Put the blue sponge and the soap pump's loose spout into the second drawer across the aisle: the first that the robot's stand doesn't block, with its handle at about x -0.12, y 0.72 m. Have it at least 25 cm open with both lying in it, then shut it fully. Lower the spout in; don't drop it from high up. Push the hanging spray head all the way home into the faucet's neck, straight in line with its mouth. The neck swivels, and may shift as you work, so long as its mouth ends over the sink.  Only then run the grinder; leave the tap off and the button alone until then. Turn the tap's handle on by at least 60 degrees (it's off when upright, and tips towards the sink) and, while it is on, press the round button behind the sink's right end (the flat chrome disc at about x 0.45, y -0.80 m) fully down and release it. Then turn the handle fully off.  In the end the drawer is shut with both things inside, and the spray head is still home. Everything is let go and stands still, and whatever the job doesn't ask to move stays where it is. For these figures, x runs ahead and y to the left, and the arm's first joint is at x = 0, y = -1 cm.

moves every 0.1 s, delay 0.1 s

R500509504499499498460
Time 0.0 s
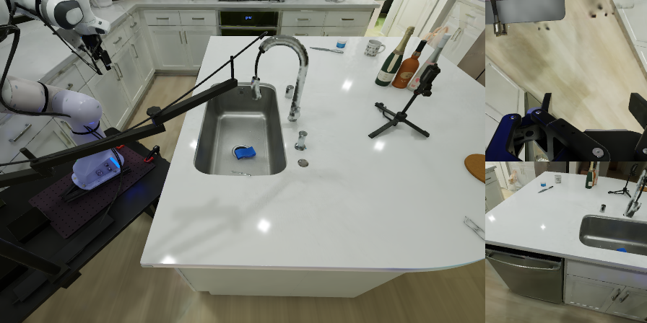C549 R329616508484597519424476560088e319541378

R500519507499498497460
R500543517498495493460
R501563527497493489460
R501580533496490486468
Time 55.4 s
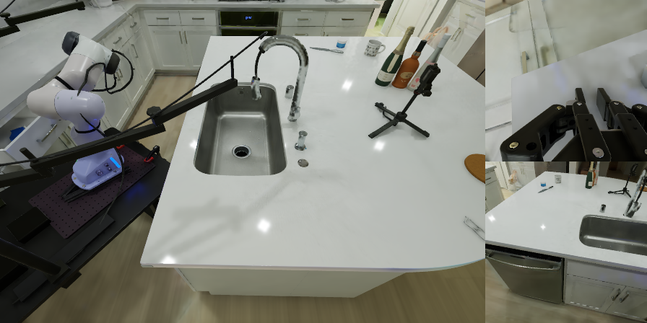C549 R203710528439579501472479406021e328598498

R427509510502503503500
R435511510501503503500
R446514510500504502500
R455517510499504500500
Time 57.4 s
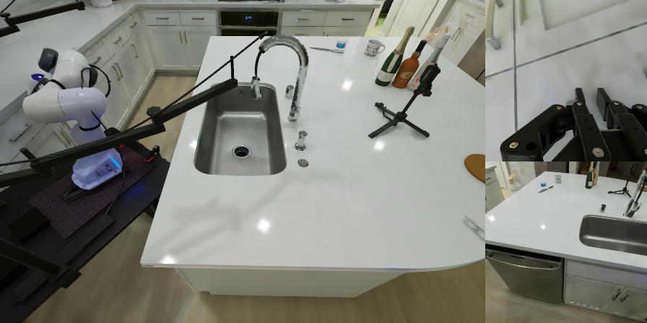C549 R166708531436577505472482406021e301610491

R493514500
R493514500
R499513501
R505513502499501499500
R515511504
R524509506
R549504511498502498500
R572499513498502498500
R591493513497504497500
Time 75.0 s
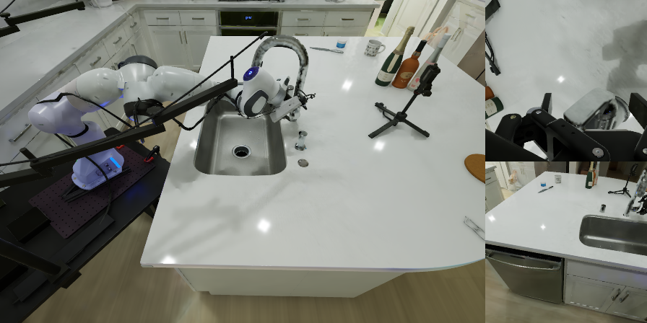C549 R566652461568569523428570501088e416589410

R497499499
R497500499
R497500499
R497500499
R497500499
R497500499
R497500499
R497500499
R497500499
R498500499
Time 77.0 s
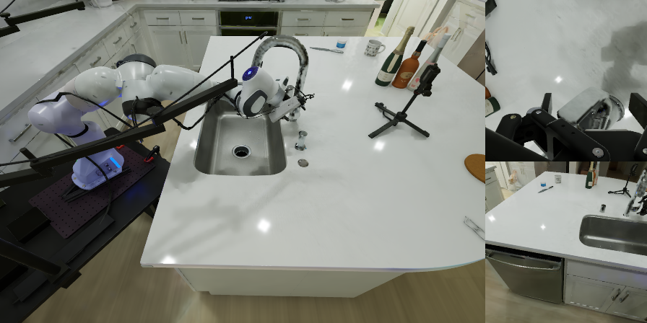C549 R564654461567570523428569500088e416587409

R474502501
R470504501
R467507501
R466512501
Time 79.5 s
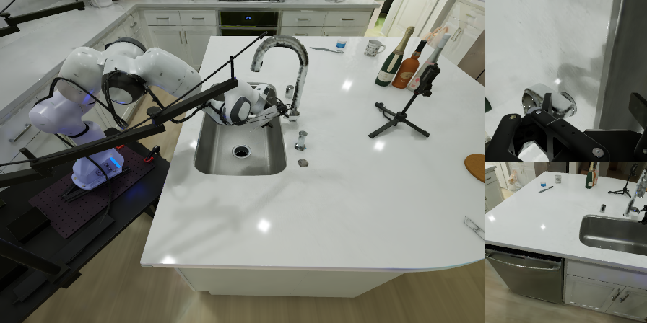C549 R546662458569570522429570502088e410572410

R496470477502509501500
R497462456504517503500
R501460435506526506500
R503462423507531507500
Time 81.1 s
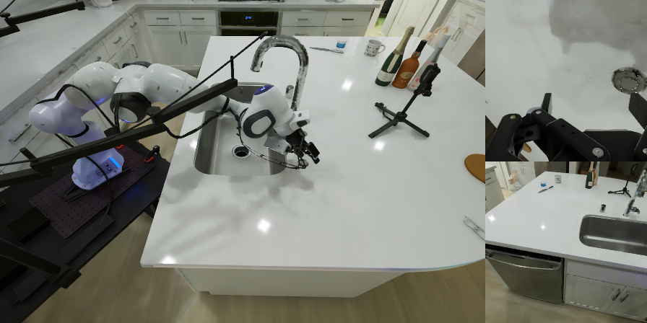C549 R568659392559578480461549578088e415588405

R516502499502502498500
R511501499
R509501500
R507502500
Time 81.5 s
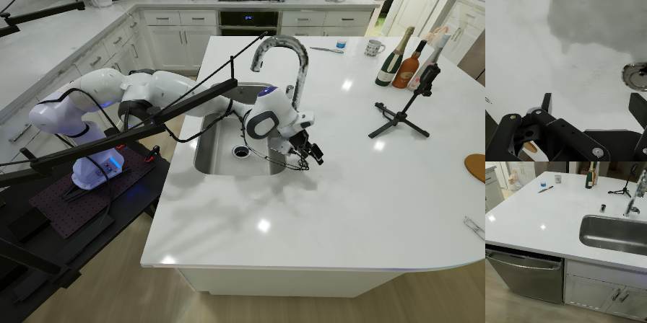C549 R572659392560577479464549579088e417595406

R507500500
R507494498
R507488496
R505486496
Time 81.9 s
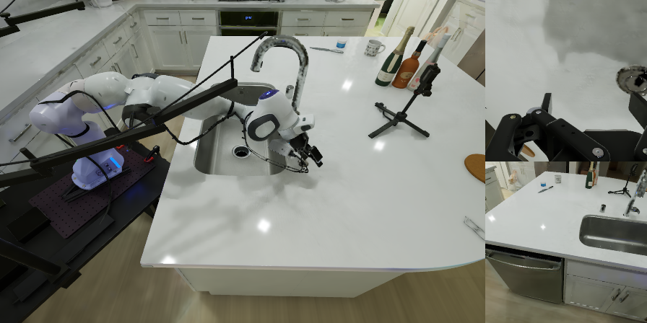C549 R572662392559578480464547580088e418599407

R503489498
R501495500
hold
R498502502
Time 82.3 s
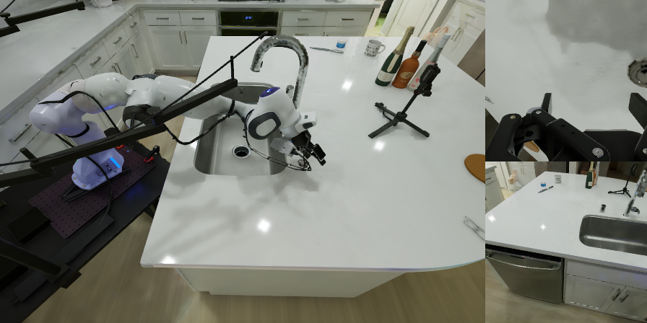C549 R574659391560577480465549580088e418600407

R498503502
R498502501
R499501501
hold
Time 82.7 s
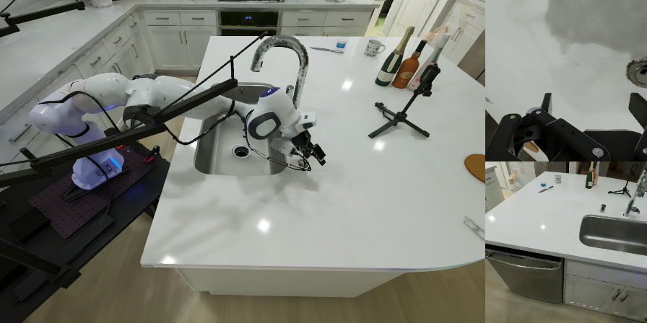C549 R574659392560577480465548580088e418600407

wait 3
R498502499
R498502499
R498504499
R498506499
R498507500
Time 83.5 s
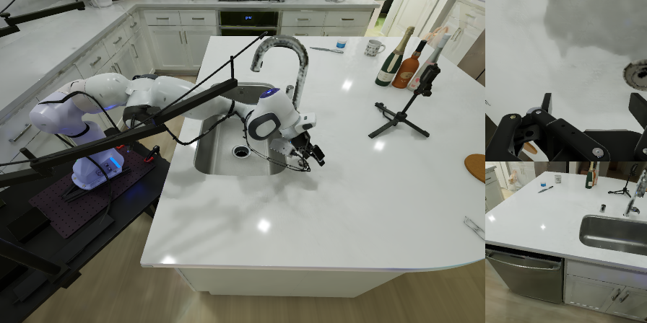C549 R573661392560578480464548580088e418600407

R498508500
R499508500
R499507499
R499507498
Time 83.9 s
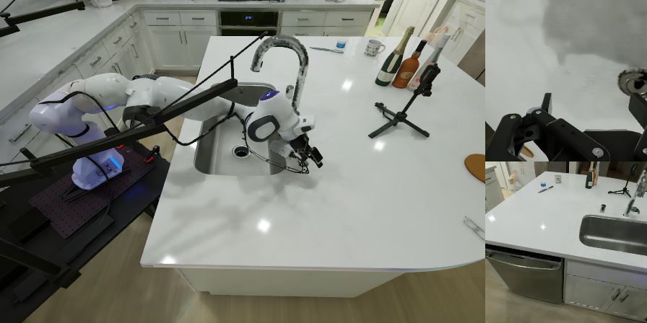C549 R572664392559579481463547580088e418600407

R500507498
R499511498
R497516498499500499500
R495527498
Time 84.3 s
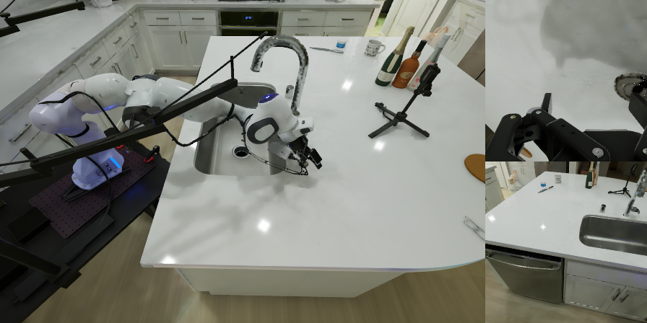C549 R572666392559578482463547580088e418600406

R492537498499500502500
R490543498498500503500
R489548498498500504500
R488552498498500504500
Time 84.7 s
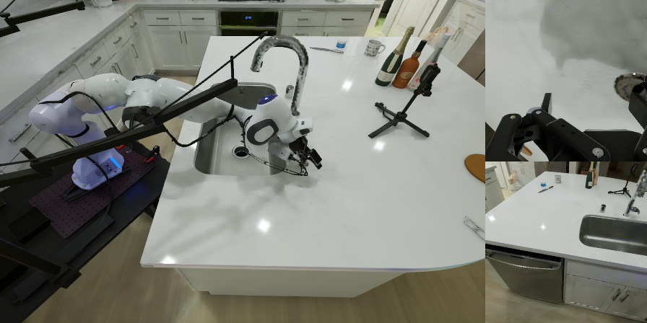C549 R572666393560578482463547580088e418600406

R487555499498500505500
R487557499498500505500
R486558499498500505500
R486558499498500505500
R486558499498500505500
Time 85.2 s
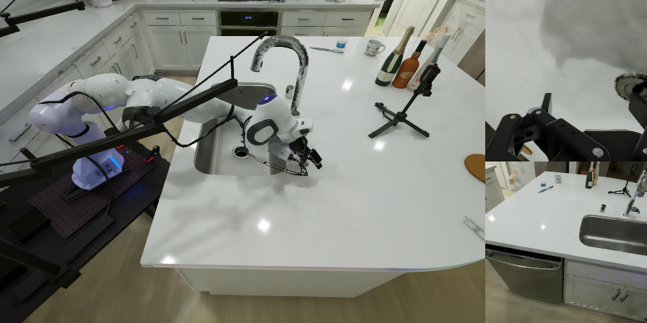C549 R572666393561578483463547580088e418600406

R485558498498500506500
R485558498498500506500
R485558498498500506500
R485558498498500506500
R485558498498500506500
R485558498498500506500
R486555498498500505500
R487551498498500505500
R487549498498500505500
R487548498498500505500
R486553498498500505500
R485558498498500506500
R484561499498500506500
R484564499498500507500
R483566499498500507500
R483567499498500507500
R483567499498500507500
R483567499498500507500
R483567499498500507500
R483567499498500507500
R483567499498500507500
R483567499498500507500
R483567499498500507500
R483567499498500507500
R490530499499500503500
R498494500500500499500
R495486500
R493478500499501500500
R478470517496493500500
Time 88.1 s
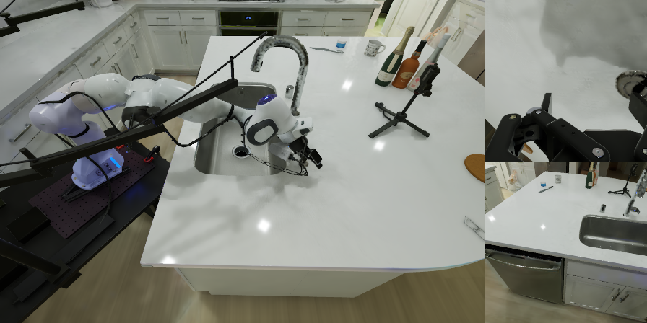C549 R572665393561577483463547580088e417598406

R464464534492485501500
R449464552489476501500
R436466562486470502500
R428475568485466502500
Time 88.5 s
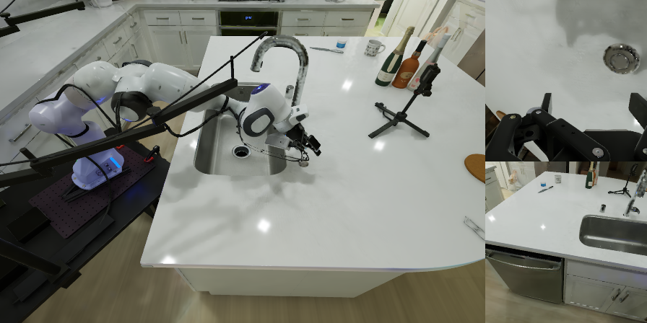C549 R569654403566574487454554571088e414585406

R423489572485465504500
R434501576486464502500e467445505
R450501577487464498500e478465506
R473504579488464494500
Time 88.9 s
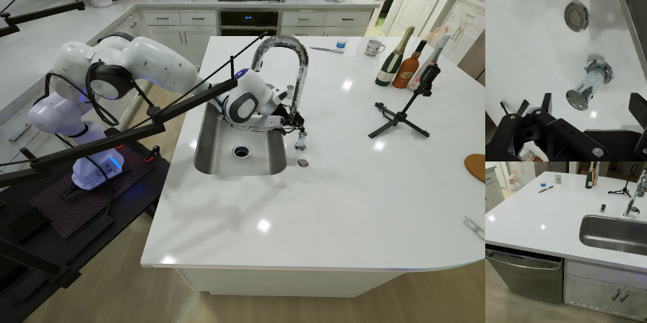C549 R554649426567574501433561542088e406567406

R490507581489464492500
R508512574492469490500
R523516567494475489500
R533517546497484489500
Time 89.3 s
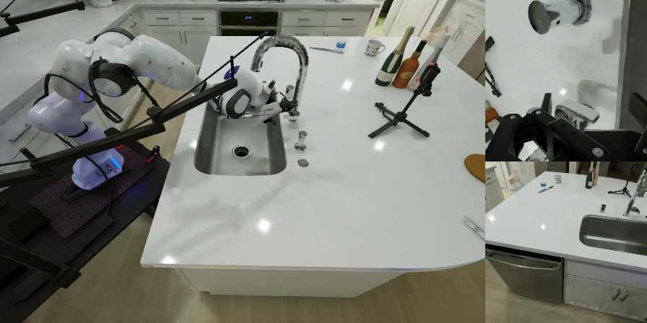C549 R548651451568572517426567510088e406567408

R539517531498491490500
R536512518500495491500
R531506510500498492500
R524501503500499493500
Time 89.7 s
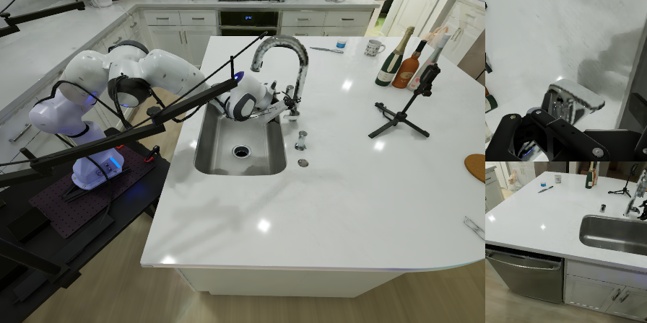C549 R554657461569568523429571502088e412576411

R518498500499500494500
R514496499499500495500
R511496500499500495500
R509496500500500496500
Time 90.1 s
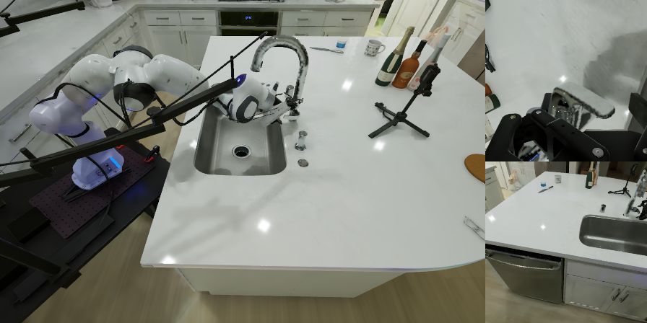C549 R557658462571567523431572501088e414580412

R508497500500500496500
R507499500
R505500500
R503500500
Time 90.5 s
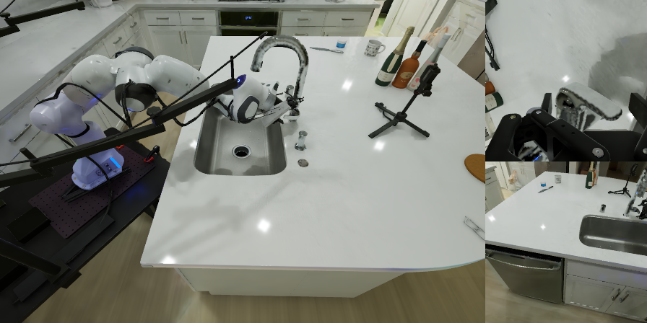C549 R559657462572565523433574500088e414581412

hold
hold
hold
hold
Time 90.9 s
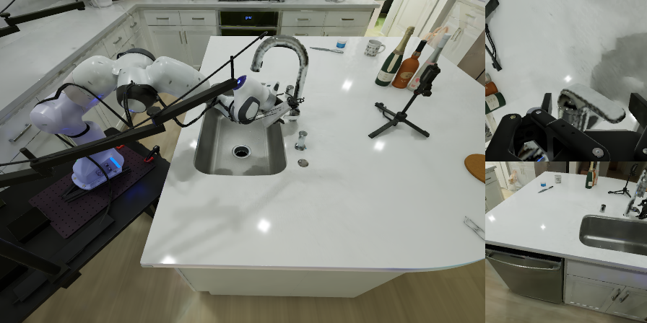C549 R560657462573564523434575501088e414582413

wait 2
R500497500
R502494500
R505486500
R508479500
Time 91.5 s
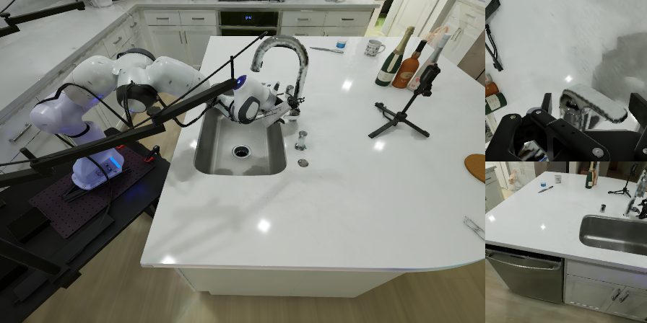C549 R560656462573564523434575502088e414582413

R508474499
R507472498499499504500
R510465497499499503500
R513458497
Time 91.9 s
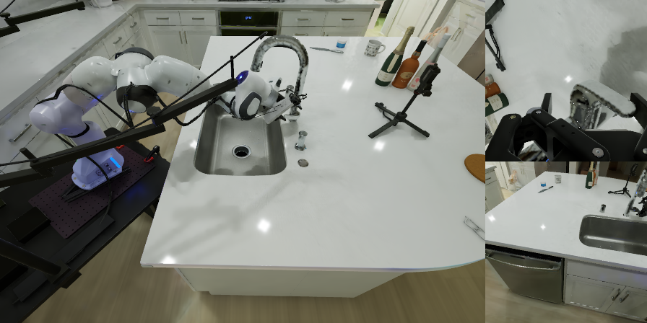C549 R561652463572565523433574502088e414582412

R518459496499499502500
R522463495499499503500
R521473496500499503500
R519483497501498503500
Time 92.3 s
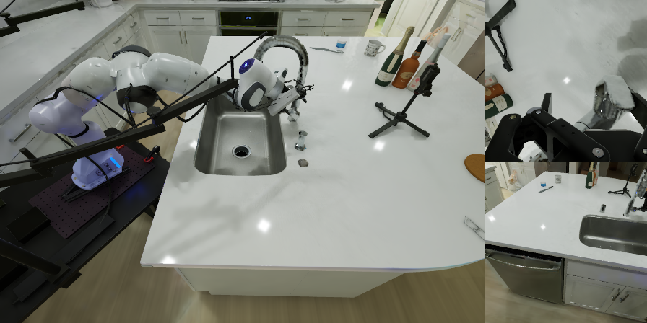C549 R565643462571567522431572502088e414582412

R518489497
R517492498
R515493498
R514494498
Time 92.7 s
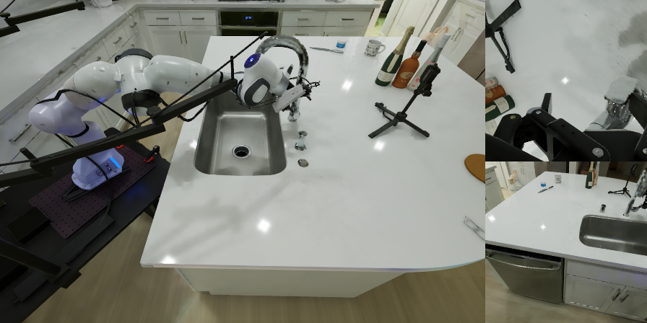C549 R569640461570568522430571502088e415585413

R511495499
R511495499
R511494499501498498500
R511494498501498497500
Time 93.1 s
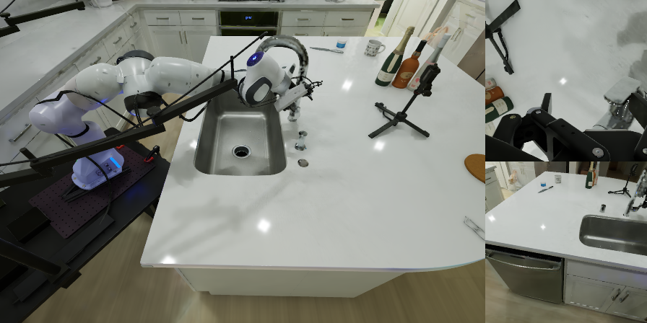C549 R569640461568570522428570502088e416586413

R511494498501498497500
R511494498501498497500
R511494498501498497500
R511494498501498497500
R511494498501498497500
R511494498501498497500
R511494498501498497500
R511494498501498497500
R503495498500499498500
R494496499500500499500
R484491497
R474486495
R453482495
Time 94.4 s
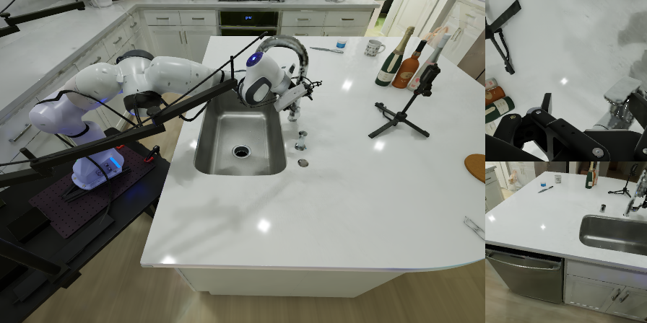C549 R569639461569569522429571503088e415584413

R432482494
R429488493498500504500
R432495492497500505500
R447500491496500505500
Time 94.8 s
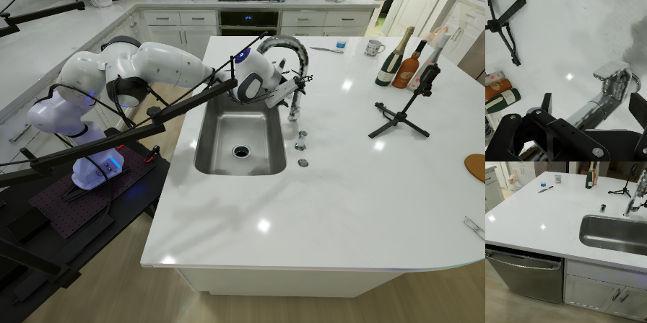C549 R559633462571566524431572504088e410572409

R462503492497500504500
R473504494497500503500
R481503495
R485502497
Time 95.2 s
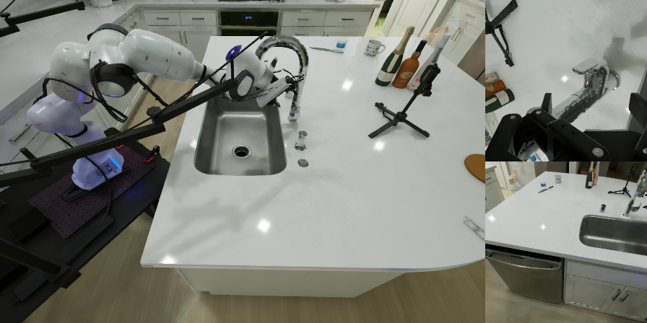C549 R551633461570568522429571503088e404564407

R487500497
R489500498
R491500499
R495500500
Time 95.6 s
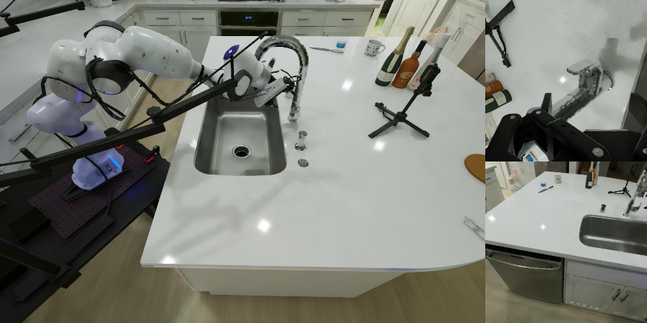C549 R549633460569569521429570502088e403562407

R498501501
hold
R502501501
R502500501
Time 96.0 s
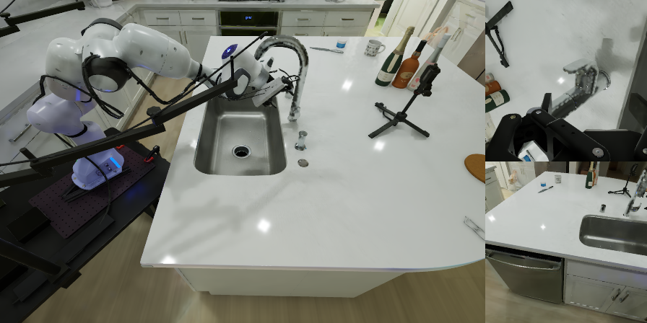C549 R547633460568570521428570502088e402561407

R503500501
R503500501
R502500501
R502500501
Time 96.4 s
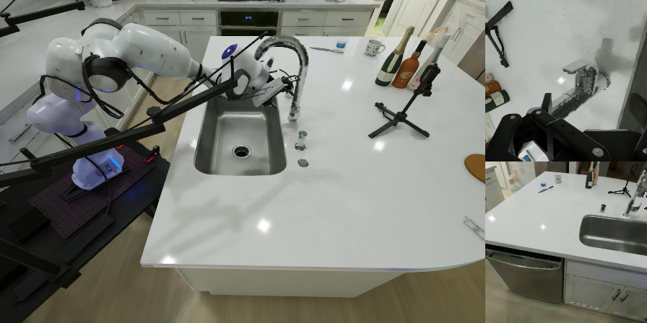C549 R547633460569570521428570502088e402561407

R502500501
R502500501
R502500501
R502500501
